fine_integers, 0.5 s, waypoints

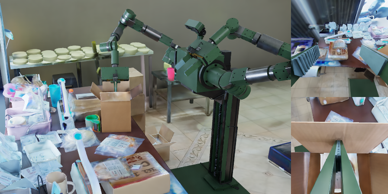R 497 -36 245, 14 48 -87, 96 -27 0, 0. L 342 478 505, 79 0 -62, 2 -100 2, 86. Camera 946 1676 868, -32 -88 -34, -94 34 0
49734,-3631,24468,-22102,-16690,-5932,0,34184,47828,50466,28127,394,13695,8600

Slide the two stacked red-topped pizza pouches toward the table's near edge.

49775,-2460,24271,-22106,-16631,-5945,0,34191,47821,50456,28123,387,13691,8600
